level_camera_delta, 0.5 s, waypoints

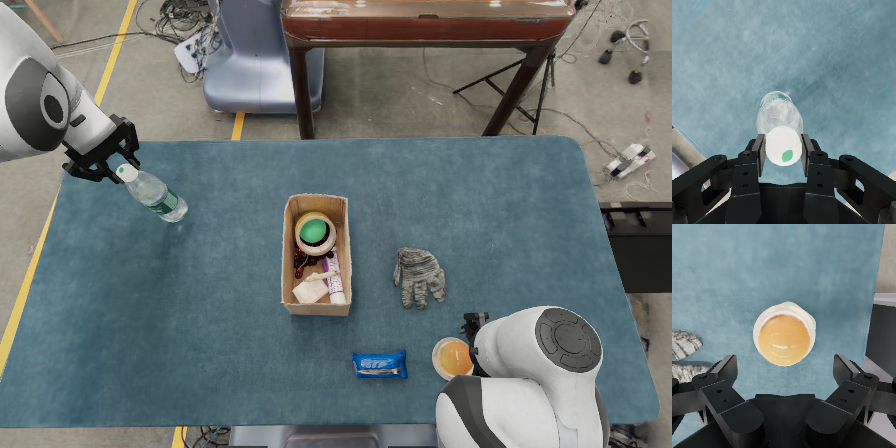R 250 749 44, 0 100 0, 2 0 -100, 85. L -408 603 372, 1 100 0, -62 0 -78, 31. Camera 857, -1 92 39, 100 1 0

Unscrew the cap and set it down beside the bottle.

R500500500500500500501 L498502500500500501469
